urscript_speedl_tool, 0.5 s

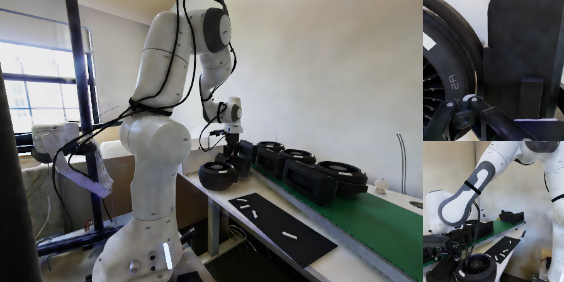R 116 297 911, 0 100 -1, 59 0 81, 78. Camera 381, 0 20 98, 100 -1 0

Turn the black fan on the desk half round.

speedl(in_tool([-0.004, 0.003, -0.001, 0.01, 0.01, 0.01]), a=5)
rq_move(1)
